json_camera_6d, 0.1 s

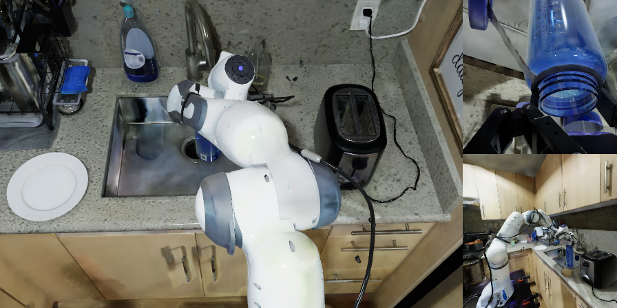R -73 -157 1289, -27 8 96, -88 38 -28, 60. Camera 1096, 0 -56 -83
{"arm": {"position": [-0.073, -0.157, 1.289], "rotation": [0.391, 0.920, 0.032, -0.881, 0.384, -0.275], "gripper": 0.060}}

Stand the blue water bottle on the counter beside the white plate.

{"arm": {"position": [-0.074, -0.158, 1.289], "rotation": [0.395, 0.918, 0.031, -0.882, 0.389, -0.268], "gripper": 0.019}}
